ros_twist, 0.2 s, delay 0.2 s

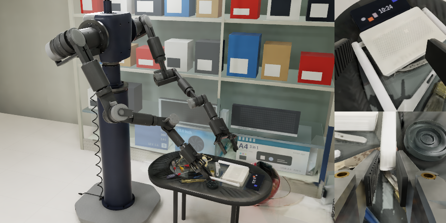R 614 -149 29, 72 -8 -69, -10 -99 0, 17. L 702 -7 115, 58 -43 -69, -60 -80 0, 75. Camera 953 -1674 947, -33 88 -34, 94 35 0

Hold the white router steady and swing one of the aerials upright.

right_twist: {linear: {x: 0.000, y: 0.000, z: 0.000}, angular: {x: 0.00, y: 0.00, z: 0.00}}
right_gripper: {position: 0.028}
left_twist: {linear: {x: 0.000, y: 0.000, z: 0.000}, angular: {x: 0.00, y: 0.00, z: 0.00}}
left_gripper: {position: 0.075}
